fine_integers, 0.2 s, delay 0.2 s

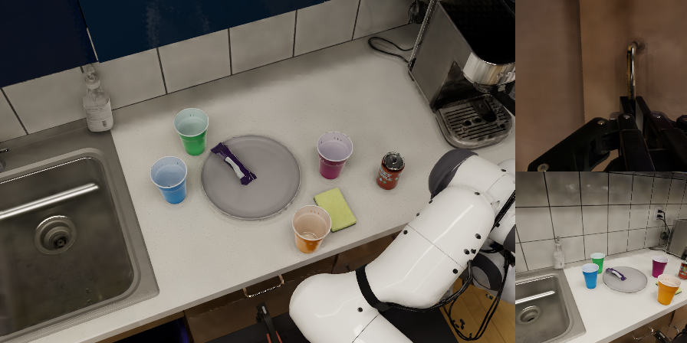R 294 -407 8, 81 26 -53, 55 -1 83, 8. Camera -188 245 1427, 50 -19 -85, -35 -94 0
29430,-40724,821,15699,17945,11330,822

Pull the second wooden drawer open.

21025,-40724,829,15637,18089,11266,0
